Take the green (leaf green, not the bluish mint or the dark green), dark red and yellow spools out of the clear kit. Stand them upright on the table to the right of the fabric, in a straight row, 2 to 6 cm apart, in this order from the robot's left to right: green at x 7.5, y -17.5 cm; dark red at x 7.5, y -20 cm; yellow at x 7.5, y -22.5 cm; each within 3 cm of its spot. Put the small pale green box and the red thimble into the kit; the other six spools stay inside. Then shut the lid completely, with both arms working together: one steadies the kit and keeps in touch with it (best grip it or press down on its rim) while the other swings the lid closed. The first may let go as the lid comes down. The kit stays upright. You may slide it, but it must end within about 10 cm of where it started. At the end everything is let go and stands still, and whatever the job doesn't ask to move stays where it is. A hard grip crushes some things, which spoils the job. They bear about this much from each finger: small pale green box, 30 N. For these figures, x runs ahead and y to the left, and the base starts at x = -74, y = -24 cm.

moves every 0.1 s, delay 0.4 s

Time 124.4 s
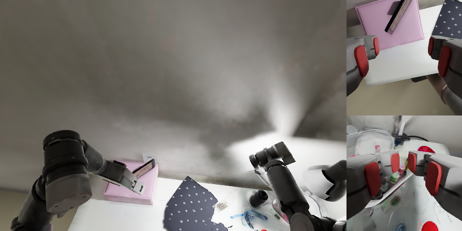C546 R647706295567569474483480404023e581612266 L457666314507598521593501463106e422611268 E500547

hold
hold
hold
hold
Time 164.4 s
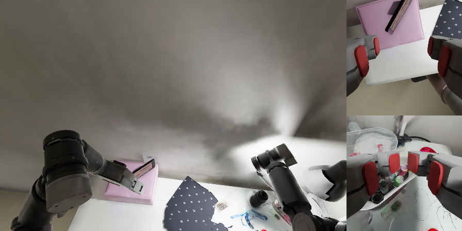C546 R650708294568569474484480403016e583613266 L457666314507598521593501463105e422611268 E500547

hold
hold
hold
hold
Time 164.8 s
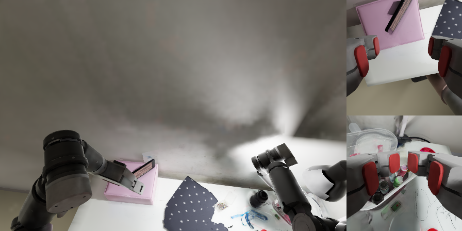C546 R650708294568569474484480403016e583613266 L457666314507598521593501463105e422611268 E500547

hold
hold
hold
hold
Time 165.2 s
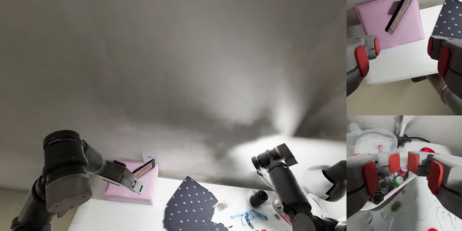C546 R650708294568569474484480403016e583613266 L457666314507598521593501463104e422611268 E500547

hold
hold
hold
hold
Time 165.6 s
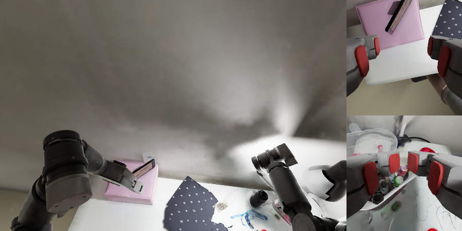C546 R650708294568569474484480403016e583613266 L457666314507598521593501463105e422611268 E500547

hold
hold
hold
hold
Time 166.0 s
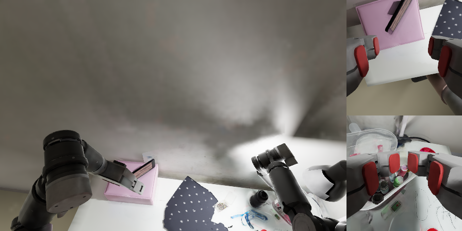C546 R650708294568569474484480403016e583613266 L457666314507598521593501463105e422611268 E500547

hold
hold
hold
hold
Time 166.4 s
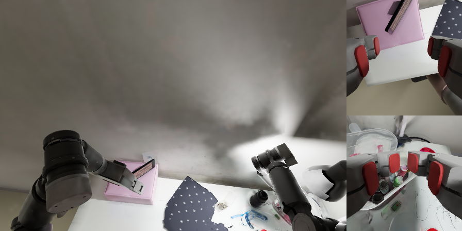C546 R650708294568569474484480403016e583613266 L457666314507598521593501463104e422611268 E500547

hold
hold
hold
hold
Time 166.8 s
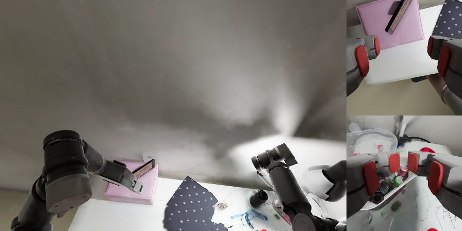C546 R650708294568569474484480403016e583613266 L457666314507598521593501463105e422611268 E500547

hold
hold
hold
hold
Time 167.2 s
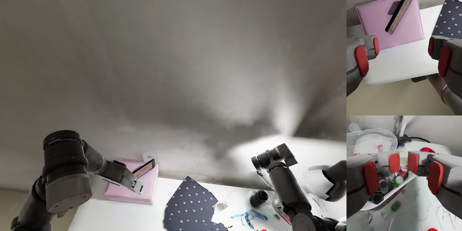C546 R650708294568569474484480403016e583613266 L457666314507598521593501463105e422611268 E500547

hold
hold
hold
hold
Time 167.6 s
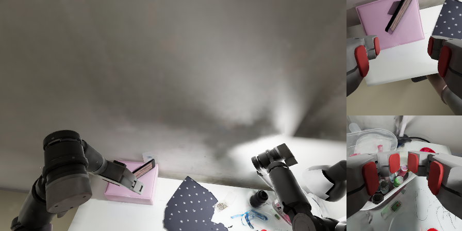C546 R650708294568569474484480403016e583613266 L457666314507598521593501463104e422611268 E500547

hold
hold
hold
hold
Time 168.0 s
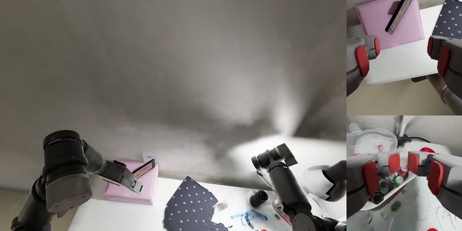C546 R650708294568569474484480403016e583613266 L457666314507598521593501463105e422611268 E500547

hold
hold
hold
hold
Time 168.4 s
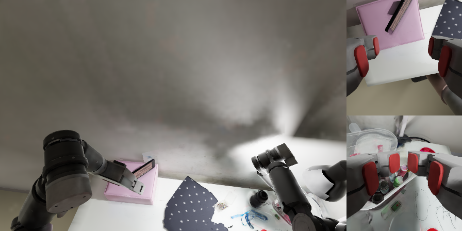C546 R650708294568569474484480403016e583613266 L457666314507598521593501463105e422611268 E500547

hold
hold
hold
hold
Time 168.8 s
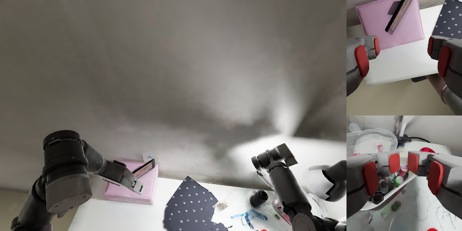C546 R650708294568569474484480403016e583613266 L457666314507598521593501463104e422611268 E500547

hold
hold
hold
hold
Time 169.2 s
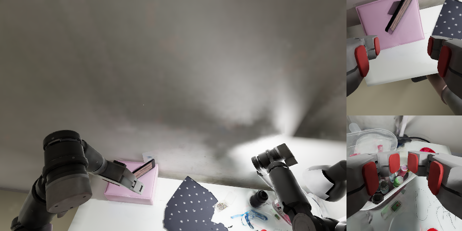C546 R650708294568569474484480403016e583613266 L457666314507598521593501463105e422611268 E500547

hold
hold
hold
hold
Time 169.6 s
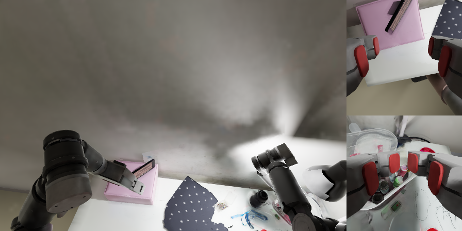C546 R650708294568569474484480403016e583613266 L457666314507598521593501463105e422611268 E500547

hold
hold
hold
hold
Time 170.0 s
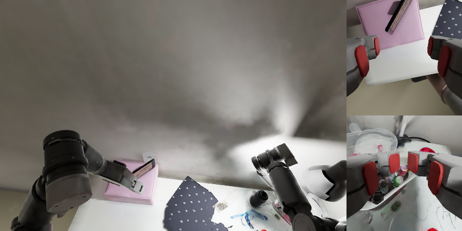C546 R650708294568569474484480403016e583613266 L457666314507598521593501463104e422611268 E500547

hold
hold
R500495500
R500490500
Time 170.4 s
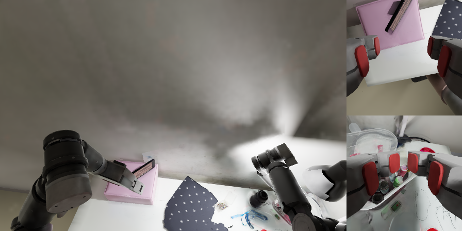C546 R650708294568569474484480403016e583613266 L457666314507598521593501463105e422611268 E500547

R500488501
R500487501
R500491500
R500491500
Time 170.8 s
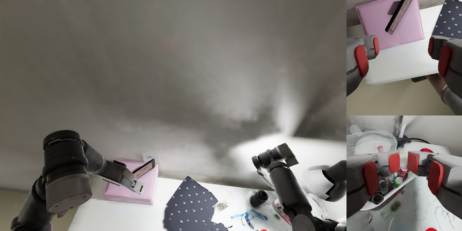C546 R650706294568569474484480403016e582614265 L457666314507598521593501463105e422611268 E500547

R500488500
R500488500
R500488500
R500487500
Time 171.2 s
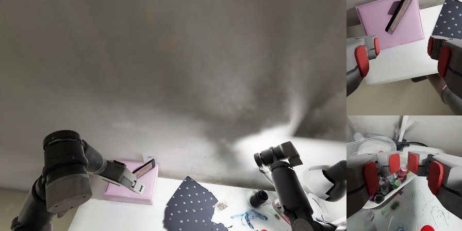C546 R650702294568569474484480403016e582614263 L457666314507598521593501463104e422611268 E500547

R501487501
R501489501
R500491500
R500495500
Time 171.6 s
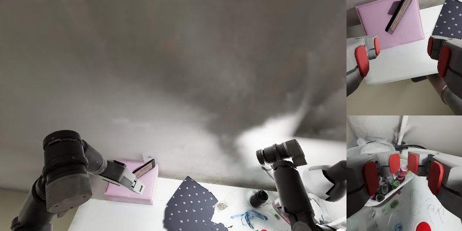C546 R650697294567569474484480403016e581615262 L457666314507598521593501463105e422611268 E500547

hold
hold
hold
hold
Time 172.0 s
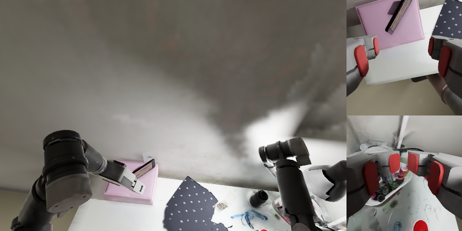C546 R650693294567569474484480403016e581615261 L457666314507598521593501463105e422611268 E500547

hold
hold
hold
hold
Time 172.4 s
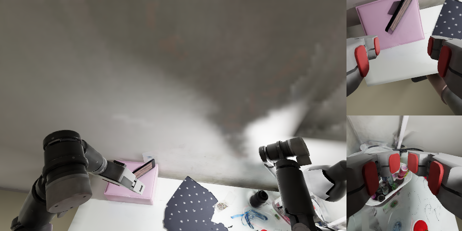C546 R650692294567569474484480403016e581615261 L457666314507598521593501463104e422611268 E500547

hold
hold
hold
hold
